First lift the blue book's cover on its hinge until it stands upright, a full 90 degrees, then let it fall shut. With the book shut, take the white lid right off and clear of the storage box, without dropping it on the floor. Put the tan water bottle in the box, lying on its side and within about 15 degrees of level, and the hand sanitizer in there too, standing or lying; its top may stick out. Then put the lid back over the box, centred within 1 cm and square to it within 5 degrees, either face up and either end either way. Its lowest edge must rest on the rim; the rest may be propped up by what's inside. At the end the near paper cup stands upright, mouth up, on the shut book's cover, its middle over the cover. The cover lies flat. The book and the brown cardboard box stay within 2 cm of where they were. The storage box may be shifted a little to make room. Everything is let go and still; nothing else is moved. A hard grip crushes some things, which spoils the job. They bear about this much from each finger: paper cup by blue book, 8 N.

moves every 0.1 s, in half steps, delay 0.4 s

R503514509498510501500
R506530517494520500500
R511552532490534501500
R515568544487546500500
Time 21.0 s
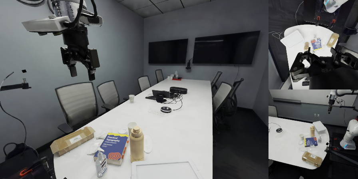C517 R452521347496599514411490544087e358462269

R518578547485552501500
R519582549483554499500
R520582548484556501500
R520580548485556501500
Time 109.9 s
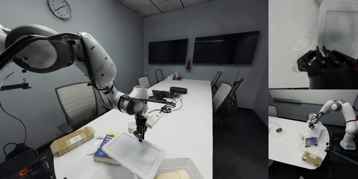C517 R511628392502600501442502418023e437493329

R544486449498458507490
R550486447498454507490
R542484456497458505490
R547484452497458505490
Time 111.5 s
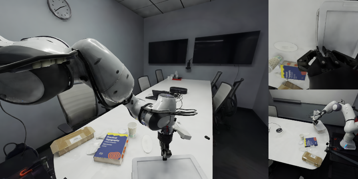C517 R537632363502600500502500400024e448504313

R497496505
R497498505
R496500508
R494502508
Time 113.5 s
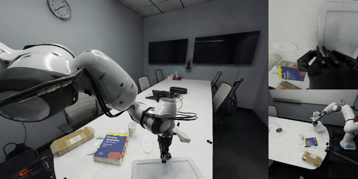C517 R537637364499600500505500400023e450510311

R499498498500500500514
R501496496500500500505
R501496496
R501496497
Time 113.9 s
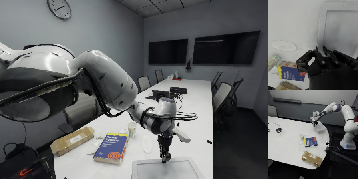C517 R537637364499600500505500400035e450510311

R499496498
hold
hold
hold
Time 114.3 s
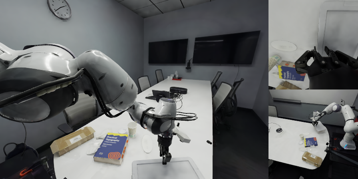C517 R537637364499600500505500400044e450510310

hold
R498470501
R498444501
R480440523499500490540
R460446545499500484540
R448464551500502481540
R440480558498502475532
R438492559497502472523
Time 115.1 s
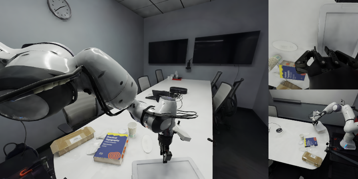C517 R538634365500600501505501400045e449508311

R437496557495502468514
R453496535496502476505
R455492536498502475500
R457488542499502471500
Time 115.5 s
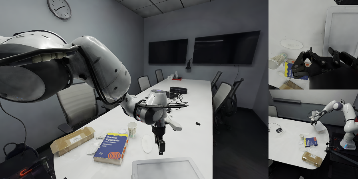C517 R532628375508600502505502400078e446501313

R453488554500502468500
R442490566499502466500
R438488572500502468500
R438486572500502468500
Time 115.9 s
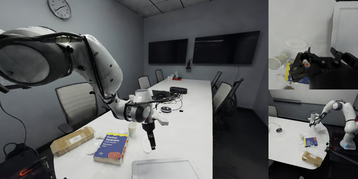C517 R525629384519598501504500400088e442496321

R457486548501502477500
R459486548502502476500
R458488550504500475500
R450490559505500471500
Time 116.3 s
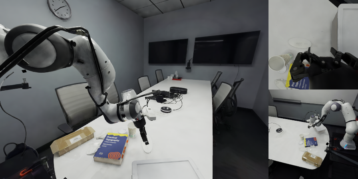C517 R517629394534594500503498400088e436493331

R458492546504500480500
R454492551504500480500
R455492555502500476500
R451492561501500472500
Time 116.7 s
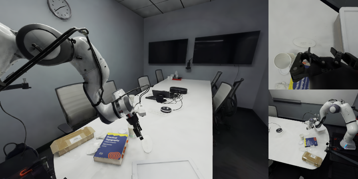C517 R511628403545589498502497400088e429492341

R463494546501500478500
R461500553501500477500
R462504557502500474500
R459508567501500472500
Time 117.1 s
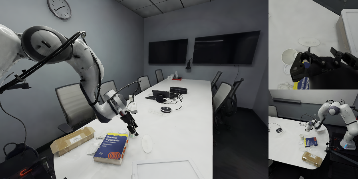C517 R504628412555584499501498400088e423492349

R454518577502500470500
R453524586502500468500e442550572
R456528589504498467500e441560575
R459532592503498465500
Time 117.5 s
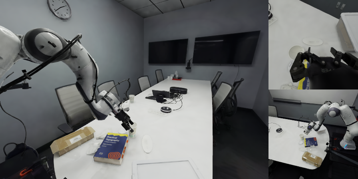C517 R497626420564577499500498400088e416492356

R464532588504498467500
R471532582502498470500
R479528570502496476500
R487526561504496480500
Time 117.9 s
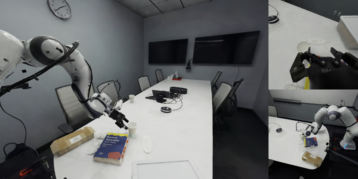C517 R487628431574567497498498400088e408496364

R492522551504498482500
R496520544503498484500
R496518539504498486500
R495518535502498489500
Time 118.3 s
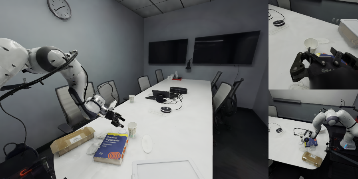C517 R480631441582557497498498400088e401503371

R494516534503498490500
R494516532503498490500
R491516530503498490500
R492516526504498492500
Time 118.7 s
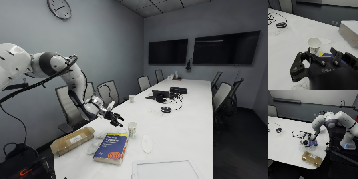C517 R479632445585552497497498400088e399508374

R494516521503498495500
R498514518
R500512513
R500510513
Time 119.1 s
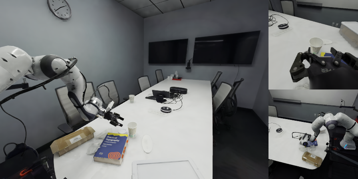C517 R478633448587549497498498400088e397511376

R499510511
R499510511
R500508506
R501504504
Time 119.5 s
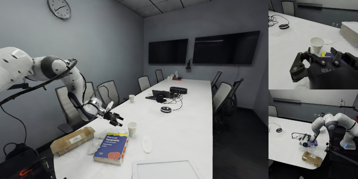C517 R477633449587548498498499400088e396512376

hold
hold
hold
hold
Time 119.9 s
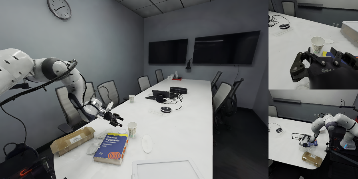C517 R477635450588548498498499400088e396514377

hold
hold
R506514498
R512530498
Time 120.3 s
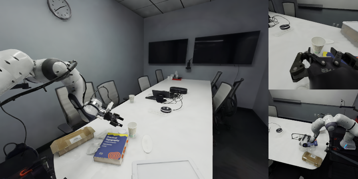C517 R477635450588547498498500400088e396515377

R525558498
R534582501
R531574504
R539576508
R544574512
R555560513
R561550513
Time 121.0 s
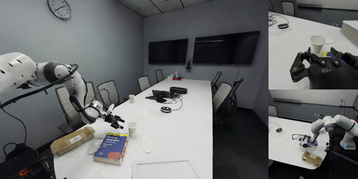C517 R480640449589546497497499400088e397519378

R549534513
R545526514
R539522516499494503500
R535520516499494503500
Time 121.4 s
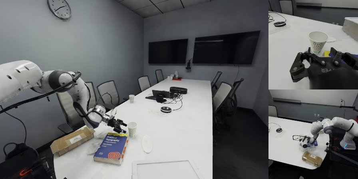C517 R485649448589546496496499400088e399528379

R532520514497494503500
R529520511497494505500
R529518509497494505500
R529518509497494505500
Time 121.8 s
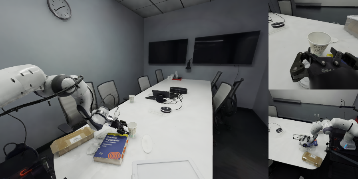C517 R491652448589546496495501400088e402533378

R526516508497494505500
R524516509497494505500
R518514509497494505500
R513514508497494503500
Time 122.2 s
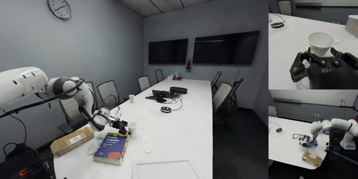C517 R495653448589545496495501400088e404536377

R509512508497494503500
R507512508495494504500
R506510506495494504500
R506508506497494505500
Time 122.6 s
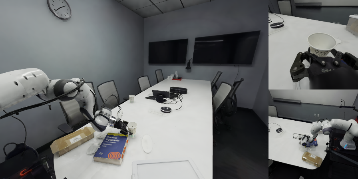C517 R497654449589546496495501400088e405538377

R506508504497496505500
R505506503
R503504501
R499504503
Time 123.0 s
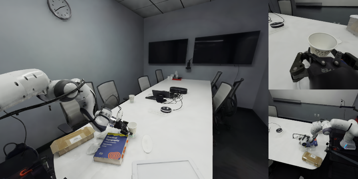C517 R497654449589546497496501400088e405539377

R496502501
R496502501
hold
hold
